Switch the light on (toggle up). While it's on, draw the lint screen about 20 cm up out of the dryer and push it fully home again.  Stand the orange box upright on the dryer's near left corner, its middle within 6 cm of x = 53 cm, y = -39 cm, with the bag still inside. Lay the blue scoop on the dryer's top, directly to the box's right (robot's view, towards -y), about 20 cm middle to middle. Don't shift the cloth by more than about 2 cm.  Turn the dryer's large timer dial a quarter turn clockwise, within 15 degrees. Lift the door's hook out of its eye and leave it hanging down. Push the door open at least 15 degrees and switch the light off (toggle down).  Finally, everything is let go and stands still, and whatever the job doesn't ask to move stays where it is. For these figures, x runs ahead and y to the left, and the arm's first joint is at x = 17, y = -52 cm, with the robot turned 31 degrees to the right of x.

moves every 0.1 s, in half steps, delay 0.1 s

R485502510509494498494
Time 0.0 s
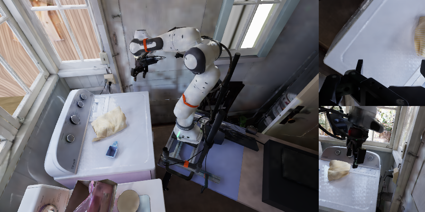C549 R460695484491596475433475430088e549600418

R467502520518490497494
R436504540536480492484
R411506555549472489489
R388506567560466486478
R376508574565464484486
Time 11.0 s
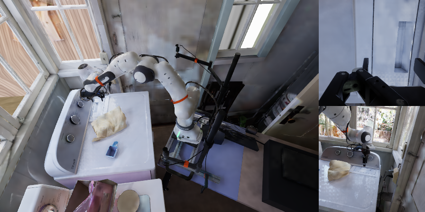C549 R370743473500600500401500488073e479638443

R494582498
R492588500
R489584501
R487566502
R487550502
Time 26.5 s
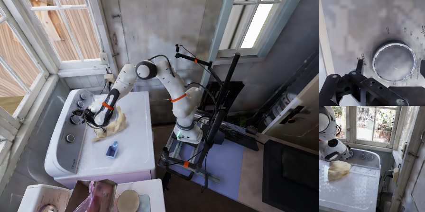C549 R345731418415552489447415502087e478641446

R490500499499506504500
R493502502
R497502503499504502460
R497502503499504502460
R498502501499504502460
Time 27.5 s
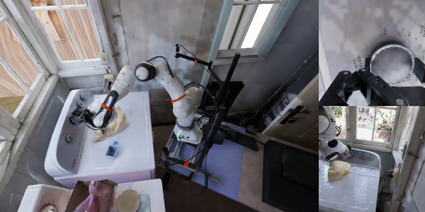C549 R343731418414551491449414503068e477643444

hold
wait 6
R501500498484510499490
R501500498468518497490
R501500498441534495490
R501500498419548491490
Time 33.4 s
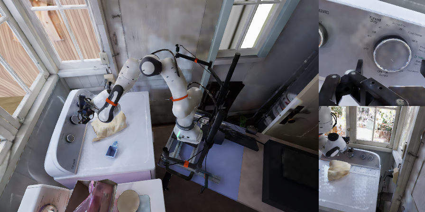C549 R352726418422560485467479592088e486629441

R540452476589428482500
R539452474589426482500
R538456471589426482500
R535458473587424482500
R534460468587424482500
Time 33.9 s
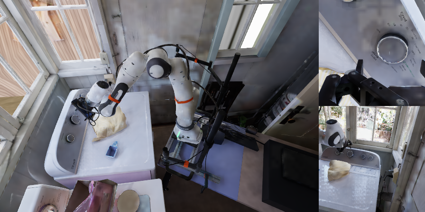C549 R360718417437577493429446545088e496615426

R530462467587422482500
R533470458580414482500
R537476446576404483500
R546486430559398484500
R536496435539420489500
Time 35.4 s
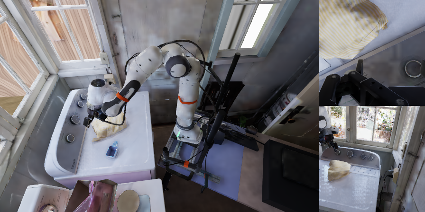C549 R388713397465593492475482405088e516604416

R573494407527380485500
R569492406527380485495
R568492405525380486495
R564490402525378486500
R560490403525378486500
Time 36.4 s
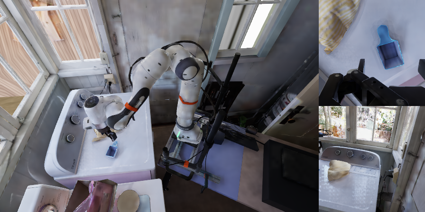C549 R418721374498600504587504450083e521603410

R478560425489458495500e424528503
R469534435490470499500
R466516440491478503500
R464502446490482505500
R465498448490484505500
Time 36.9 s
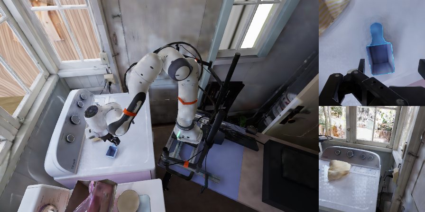C549 R421730370503600505593499464083e513605411

R467498451490484505500
R467500451490486505500
R473502457491488503500
R482504470493492502500
R490504485
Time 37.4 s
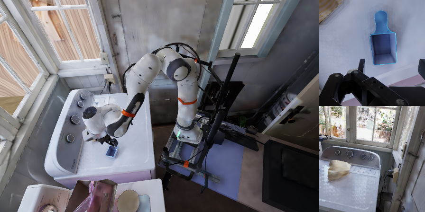C549 R417729365501600502595500469083e511606411

R495502494
hold
R503496503
R504496501
R506496502
R506496502
R506496502
R506496502
R506496502
R506496502
R506498502
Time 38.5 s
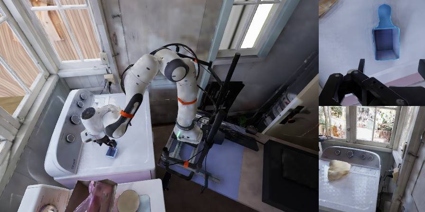C549 R416730363500600500596500471083e509607411

R506500502
R506502502
R506502502
hold
hold
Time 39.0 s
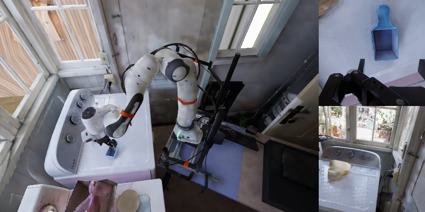C549 R416730364501600500596500470083e510606411

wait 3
R501522502500496500500
R502544507500492500500
R503570511500486500500
R500590515500482500500
R494594513500486500500
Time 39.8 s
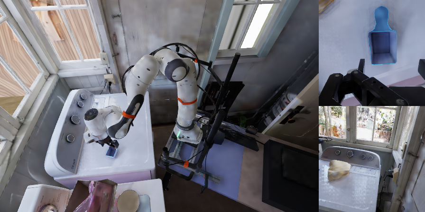C549 R418734364501600500596500473083e509607411

R489592507500490500500
R487584502500492500500
R486580498
R487570496
R487562494
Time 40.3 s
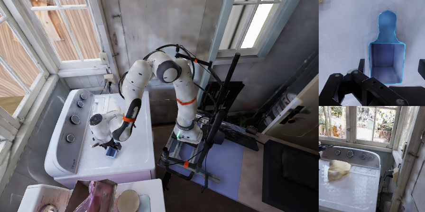C549 R419748366501600500598499479083e501611412

R487544494
R487530494
R487518496501502502460
R485512495501502502460
R484512497501502502460
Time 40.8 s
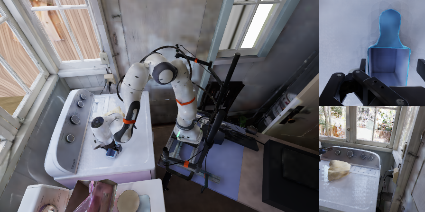C549 R419754366502600499598498479075e497613413

R486512498501502502460
R488512497501502502460
R490510497502500501460
R493510496500500500460
R496512499501500498460
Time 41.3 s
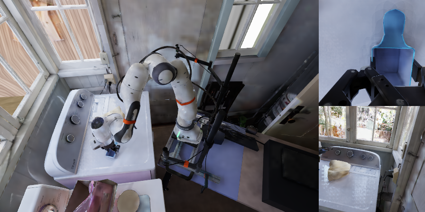C549 R418754366500600500598501479054e497614412

R500512500
R502512501
R504512501
R506510502
R506510502
R506510502
R506510502
R506510502
R506510502
R506510502
R506510502
R506510502
R506488502
R506466502
R526432518499510498490
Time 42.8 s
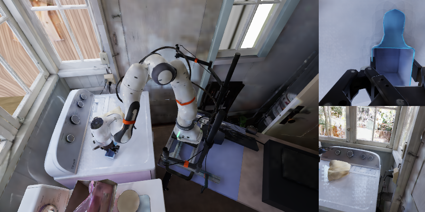C549 R417754366499600500598501479054e497613412

R550402536499520498490
R596408570501538496490
R637426603505550497490
R665452628507558498490
R673468641507564498490
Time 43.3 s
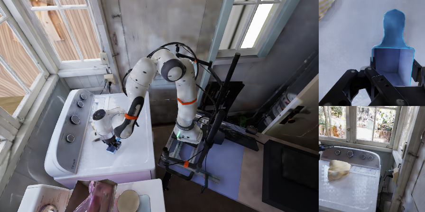C549 R424744372501600498592498460054e509607412

R651478659506562502490
R624482674507560504490
R585488686507552506490
R555492689505546506490
R535504673503538505490
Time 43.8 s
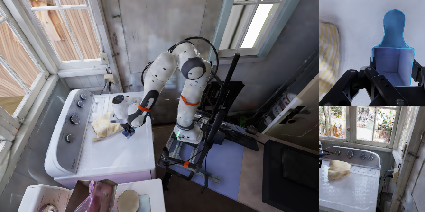C549 R444743400502600500571498429054e531600410

R523514655501532504490
R519538606499518502490
R515560563500508500490
R514564525
R512558508
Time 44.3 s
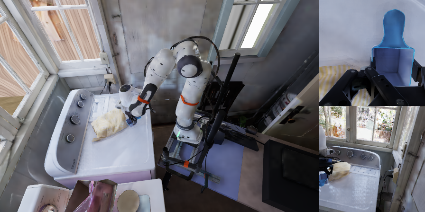C549 R447748424500600500557500418054e530600414

R510544503
R510530503
R507514506
R509508505
R509508505500500500530
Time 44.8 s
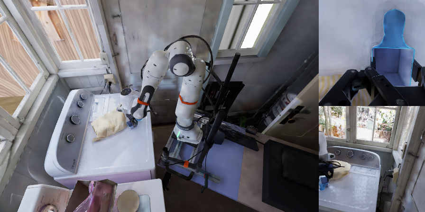C549 R447754424500600500557500418054e523602418

R509508505500500500530
R509508505500500500530
R511506505500500500522
R509502505500500500513
R507498504
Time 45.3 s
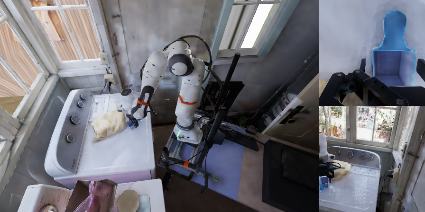C549 R447756424501600500557499418082e522602418

R506496502
R504494501
R504494501
R502494501
R501494502
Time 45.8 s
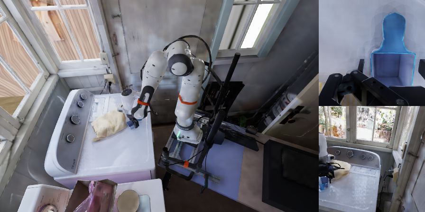C549 R448756424501600500557499418084e522602418

R501494502
R502496501
hold
hold
hold
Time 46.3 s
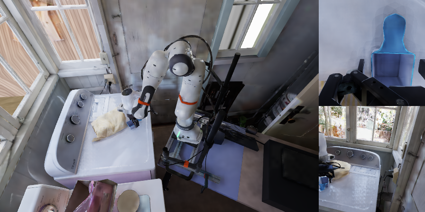C549 R448755424500600500557500418084e523602418

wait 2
R501478498
R501456498
R499412498
R500372494501502498500
R489348466501518498500
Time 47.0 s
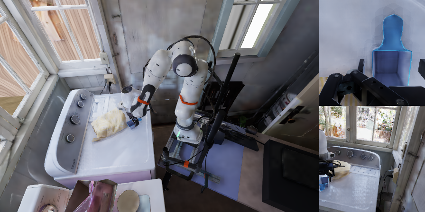C549 R448750425500600499557499418084e528601415

R479336437499532498500
R467354399495554494490
R459376371494570492490
R453396357491580489488
R448410351489584488500
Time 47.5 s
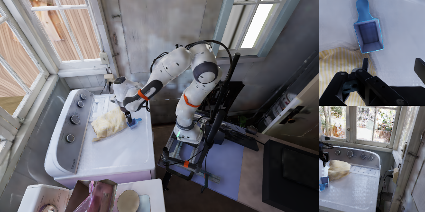C549 R443723411500600497533497406073e547600405

R444414352487588486491
R441414353487590486495
R437414352486590485492
R436414350486590485495
R433416351484590485489
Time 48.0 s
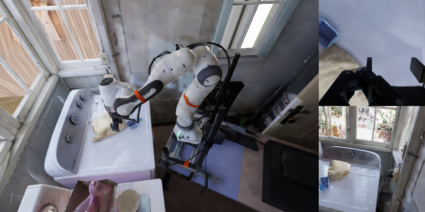C549 R434707384500600490480491402061e547601402

R433416351484590483495
R431420351482588482491
R430426350482586482500
R426440347483582480493
R422452346485578479500
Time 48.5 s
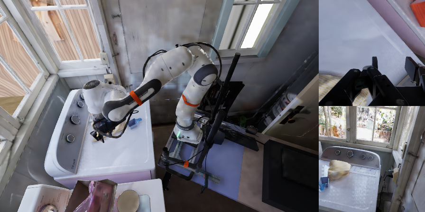C549 R424691355496598482433484428048e539601402

R419468345486574477500
R413480341486570477500
R409496335483566478500
R406508331483562478500
R405518328482560478500
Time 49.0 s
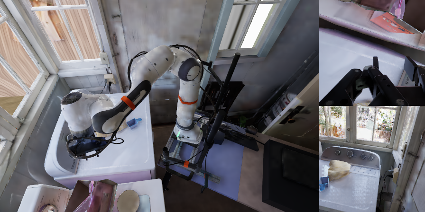C549 R415685326495598479408487462046e518604406

R403526327484560477500
R404532338486556477500
R407538349490554478500
R416538375494548479500
R424538396497542482500
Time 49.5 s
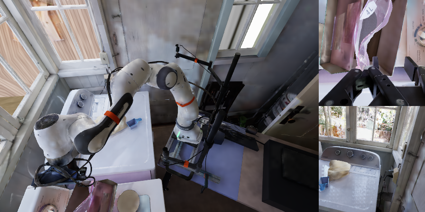C549 R404685295495595469401493493046e493618400

R437536425500534485500
R445534446501528488500
R456534472505522491500
R463532491506516493500
R470532504506514493500
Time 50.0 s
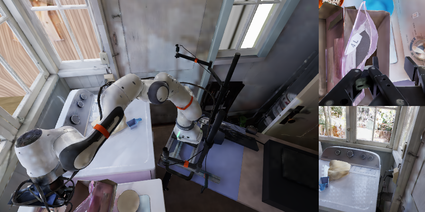C549 R397685281496594466400498506046e485631388

R474534509508512494500
R478534510507512496500
R481536509507510496500
R484532506505508497500
R489522503503506497500
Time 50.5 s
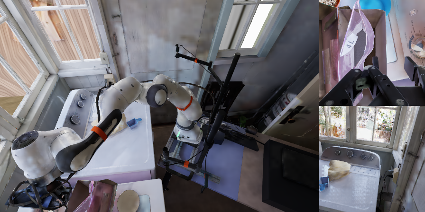C549 R395688281497595468400500510046e483634386

R493508502
hold
R501494502
R504494501
R504498501
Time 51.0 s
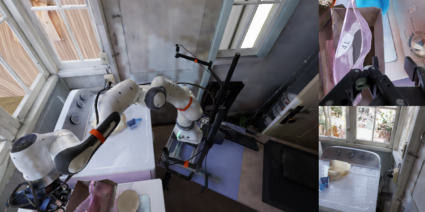C549 R394690281497595469401501512046e482636385

R505500504
R503500503
R503500503
R503500503
R503500503
R503500503
R503500503
R503500503
R503500503
R503500503
R503500503
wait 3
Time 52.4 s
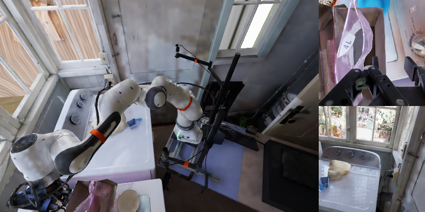C549 R394690281497595470401501512046e482636385

hold
hold
hold
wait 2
R500518494499496502500
R500536492499492502500
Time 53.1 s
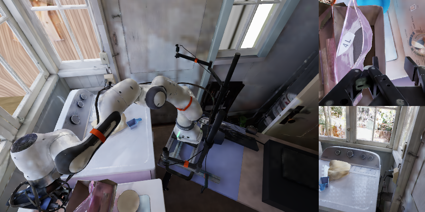C549 R394690282497595470401501512046e482635385

R499554489499490502500
R495566490498488501500
R492568491497490503500
R492568491497492503500
R493566489497494503500
